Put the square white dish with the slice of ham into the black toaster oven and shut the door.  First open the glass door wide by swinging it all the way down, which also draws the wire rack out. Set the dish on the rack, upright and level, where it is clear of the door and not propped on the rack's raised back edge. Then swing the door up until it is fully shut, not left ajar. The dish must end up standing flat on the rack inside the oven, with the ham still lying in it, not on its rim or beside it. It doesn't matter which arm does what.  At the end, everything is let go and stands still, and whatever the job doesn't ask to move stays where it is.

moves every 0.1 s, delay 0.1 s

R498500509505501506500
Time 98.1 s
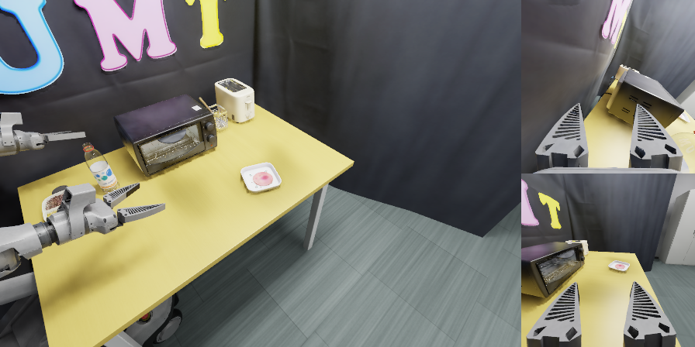C544 R419648380558533574579500438119e303602266 L319649461557535574582470451118e230601323

R497501519510502512500
R497500524512503514491
R497499524512503514491
R498499523512503514492e506521513
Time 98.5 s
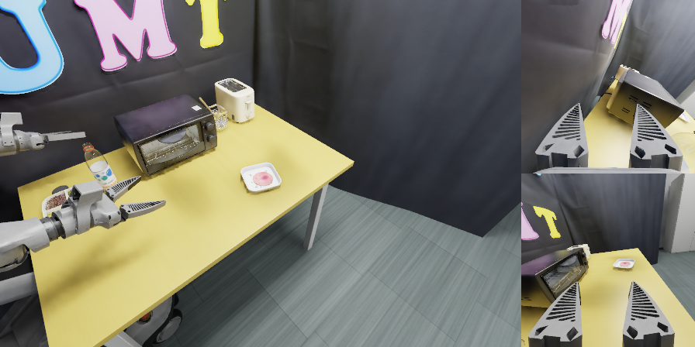C544 R418649387555533577575521437112e302608271 L319649461557535574582470451118e230601323

R498500523513503514500e509521510
R496501524512502514493
R496502524512502514495
R498501523512503514493
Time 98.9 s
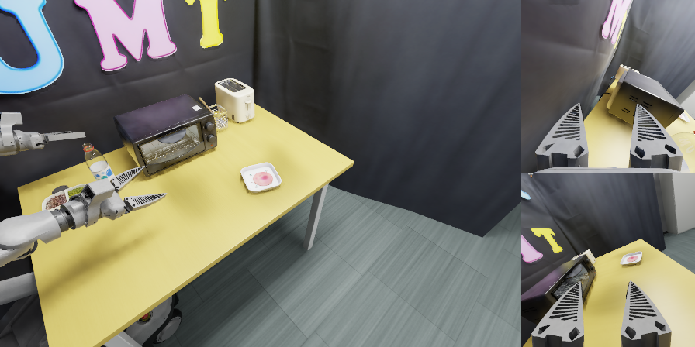C544 R416649396551530581566547441102e304615277 L319649461557535574582470451118e230601323

R498501523512503515495e509516511
R497500523512503515493e512516505
R497499524511502513500
R498499524512503513493
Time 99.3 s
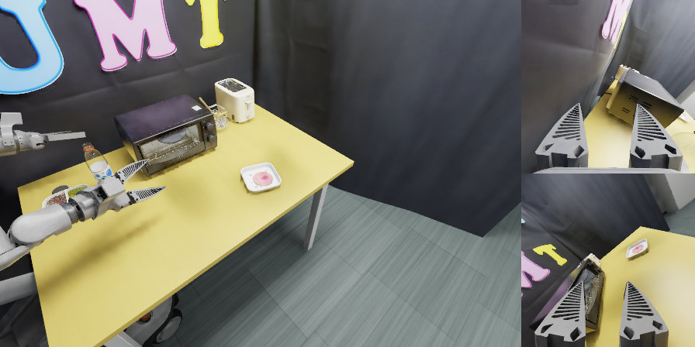C544 R414649405548527583550569449092e306621283 L319649461557535574582470451118e230601323

R497500524512503514500e506511511
R498501523512503515494e510512505
R499499522512503513500
R500499513507502507493e507507501 Le500500500
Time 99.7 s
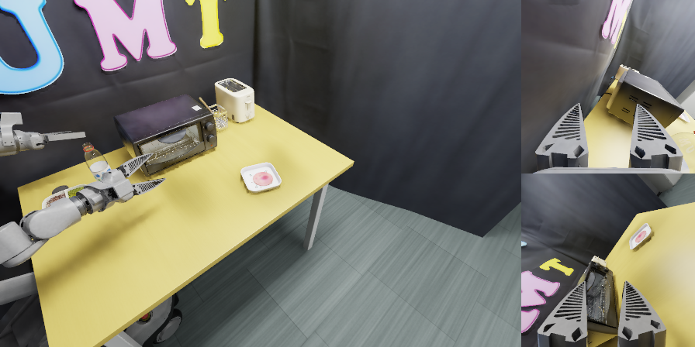C544 R412650415546522586532586460083e307625288 L319649461557535574582470451118e230601323

R501499513507502508495e509508499
R498500519510502512500
R498500523512503514495
R501499514507502508495e509507499 Le500500500
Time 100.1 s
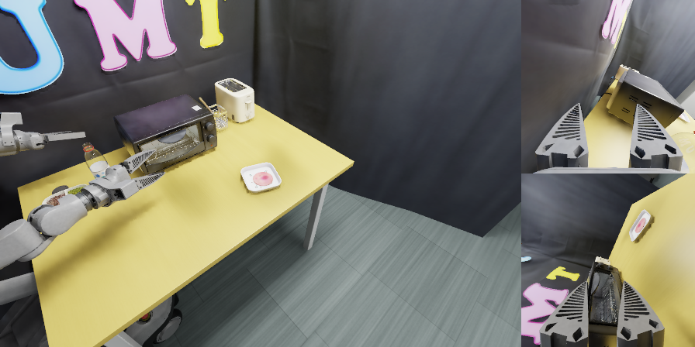C544 R411650422545519587517594471075e309628290 L319649461557535574582470451118e230601323

R501498513508502508500e512509495
R498500519510503511495
R497500523512503514495
R501498513508502509500e509507502
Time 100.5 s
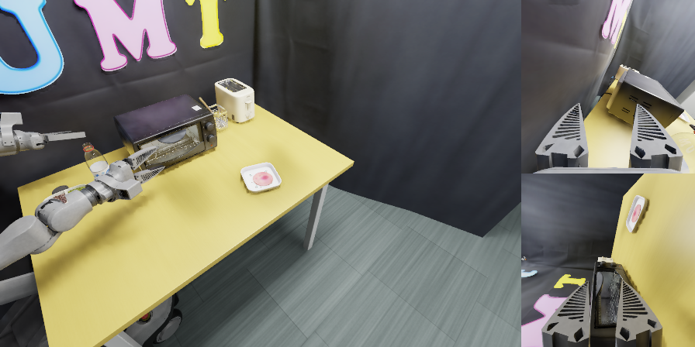C544 R409650429545514588501599483067e311630293 L319649461557535574582470451118e230601323

R502498511506502507496e512509496
R500500513507502508500
R499500514507502508500
R501499508504501505500e508506499
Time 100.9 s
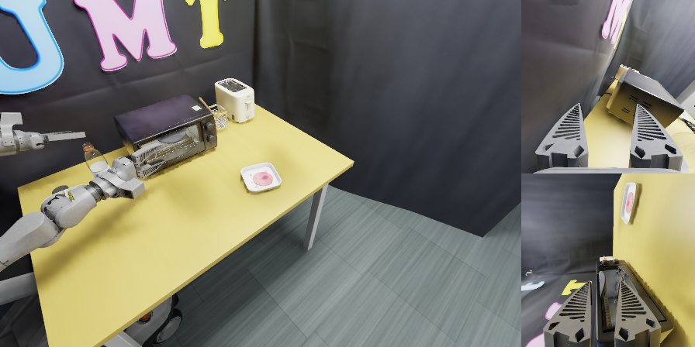C544 R409650435546511588488599494062e313632295 L319649461557535574582470451118e230601323

R501498507504501504495e511507495
R500500507504501504495
R500500507504501504500
R500499507504501504500
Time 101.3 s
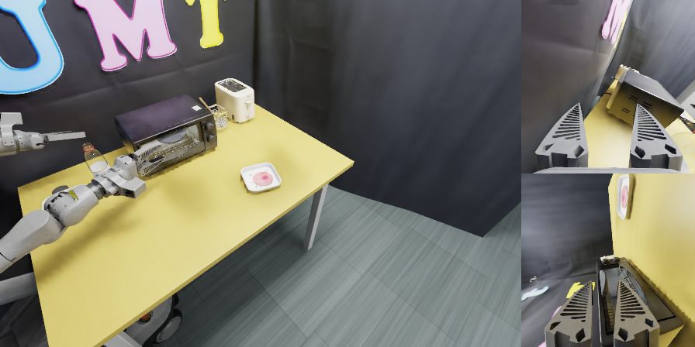C544 R408650437546509588482598499057e315634295 L319649461557535574582470451118e230601323

R500498507504501504500e507505499
R500498507503501504500e509505498
R501499505503501503500
R501500503
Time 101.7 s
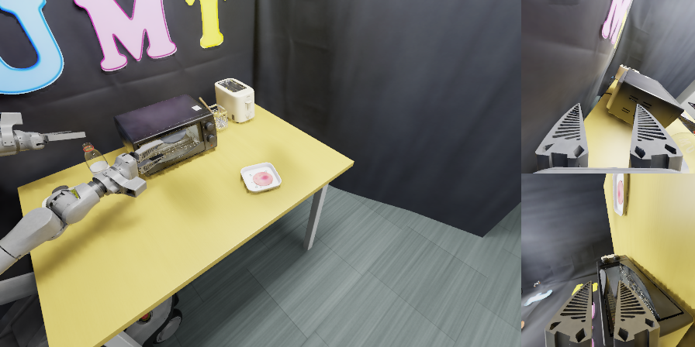C544 R408650440547508588476597504057e316635296 L319649461557535574582470451118e230601323

hold
R501498501
R501498500
hold
R505500511500501500495
R508500522500501500495
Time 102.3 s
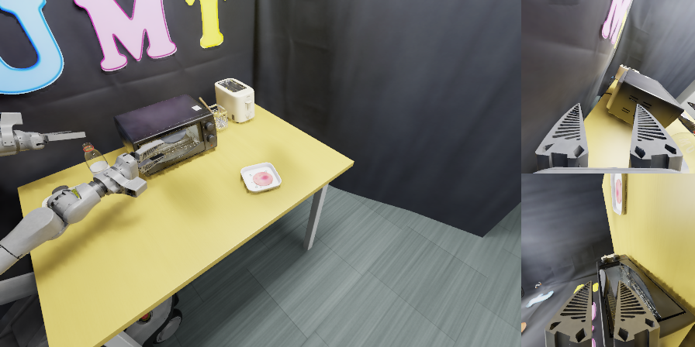C544 R408650441547507588475597506056e317636298 L319649461557535574582470451118e230601323

R510500527500500500493
R511500528500500500495e520514519
R511500528500500499493e522514518
R512500527
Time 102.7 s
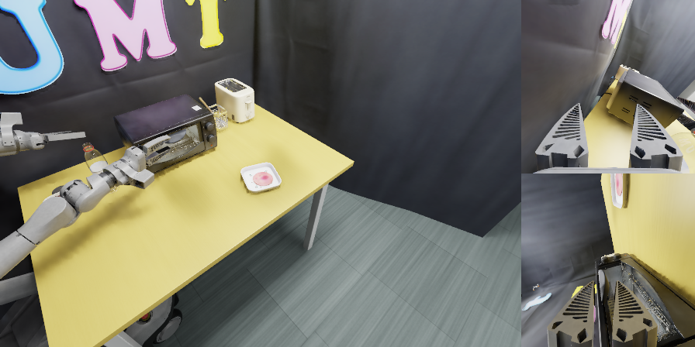C544 R412651452548507588474597506046e321640306 L319649461557535574582470451118e230601323

R507500516500500500491
R502499506500500500491
R500501501499500500491
R500501500499500500491
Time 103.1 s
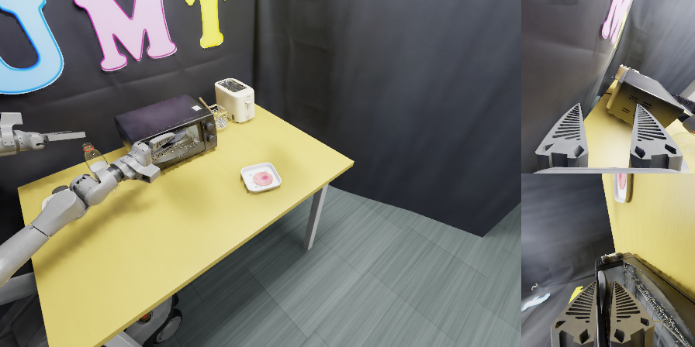C544 R414651457548507588475597506032e325642310 L319649461557535574582470451118e230601323

R500500500500500500491
R500501500500500500491
R499502500499500500491
R499502500499500500495
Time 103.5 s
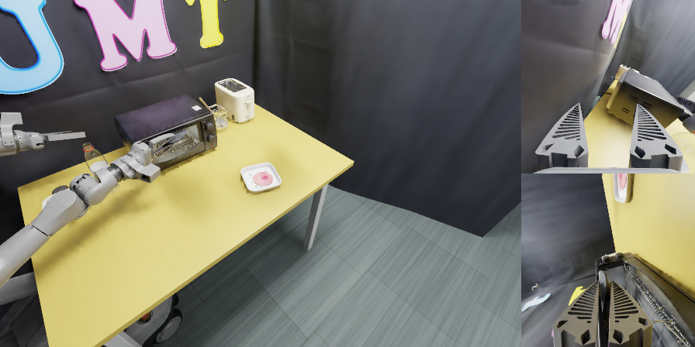C544 R414650457548507588475597506024e325642310 L319649461557535574582470451118e230601323

R499502500499500500495
R503503496503500503495
R506505491507500507506
R511508486511500509500e510504488
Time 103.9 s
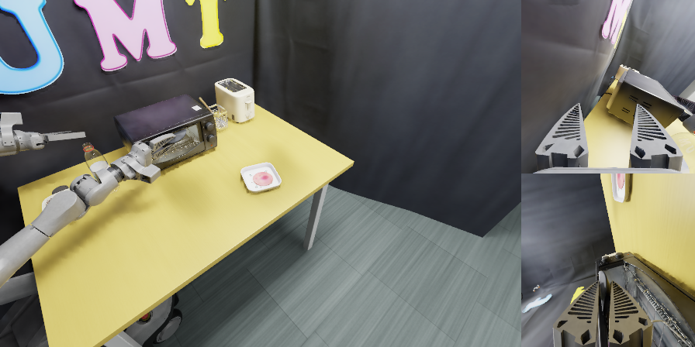C544 R415650456548505588472596509024e326642310 L319649461557535574582470451118e230601323

R513510483514500511500e512505487
R514512482514500511500
R513514483513500511500
R512516484513500511500
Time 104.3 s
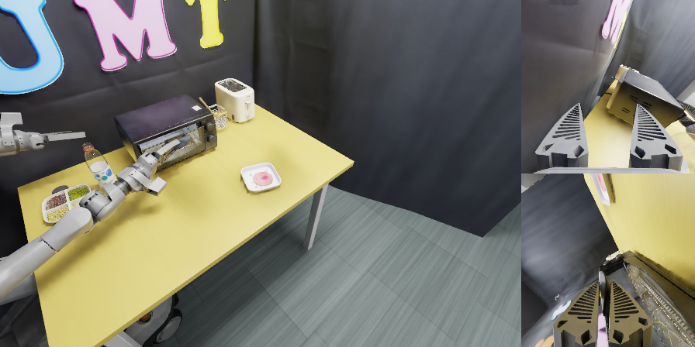C544 R420653451547495588457586528024e329644307 L319649461557535574582470451118e230601323

R512517484513500512500
R509516488512499510500
R507515490511499509500
R504511495506499506500
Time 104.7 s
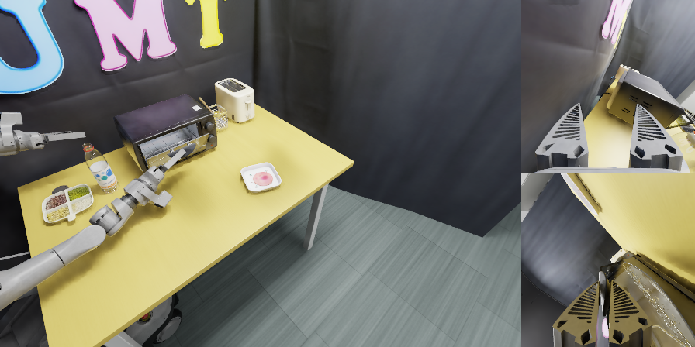C544 R425659444549486586444570544024e333645307 L319649461557535574582470451118e230601323

R501506498502500502500
R500504499501500501526
R500504500500500501526
R500499500500499500514
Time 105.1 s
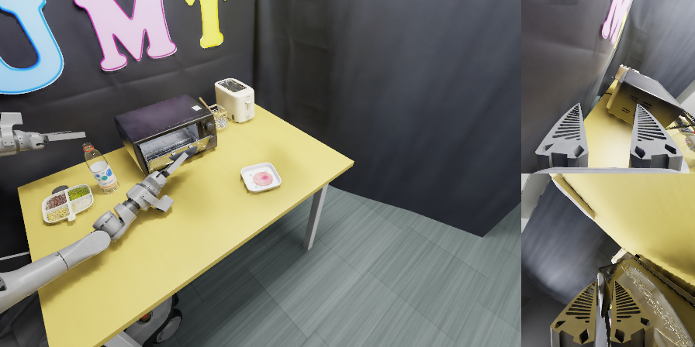C544 R426661443550485585441566546040e334646308 L319649461557535574582470451118e230601323

R500497500
R500497500
hold
hold
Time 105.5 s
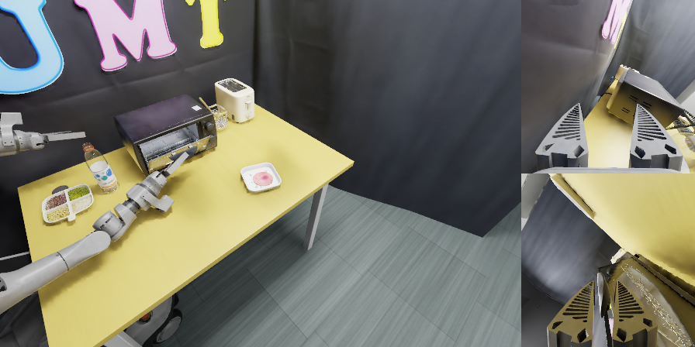C544 R425661444549485586441566546047e334645307 L319649461557535574582470451118e230601323

R494500488493501496500
R487502477485501493500
R484508469481501493500
R483509468482501493500
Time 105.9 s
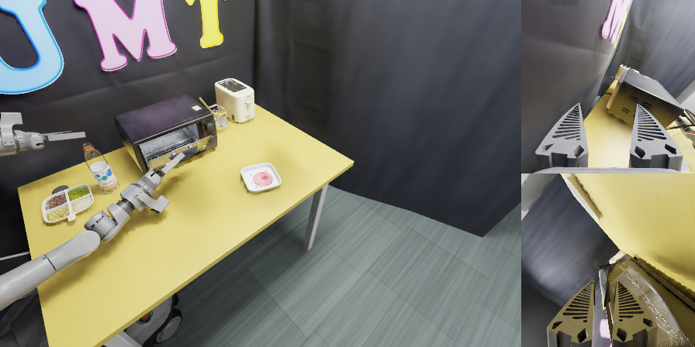C544 R422660438549492587446576537047e329643301 L319649461557535574582470451118e230601323

R483503472482501493496
R484498475481501494500
R487484480482500494491
R489474484482500493491
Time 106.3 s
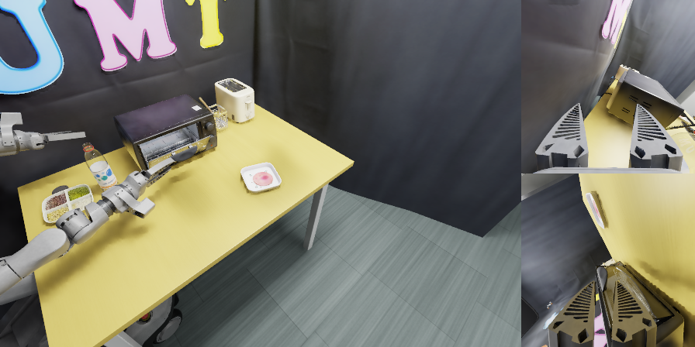C544 R416659429549510587456588515042e320636290 L319649461557535574582470451118e230601323

R490468489482500493491
R491468491483500494491
R488475503483499493491
R483483514483498493491
